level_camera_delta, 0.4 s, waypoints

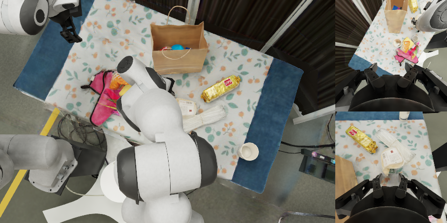R -1 1179 273, 44 88 -17, -36 1 -93, 52. L -307 893 459, 17 99 2, 14 0 -99, 85. Camera 1248, -1 98 19, 100 1 0

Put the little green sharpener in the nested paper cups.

R501502500500500500501 L501500499500500500499
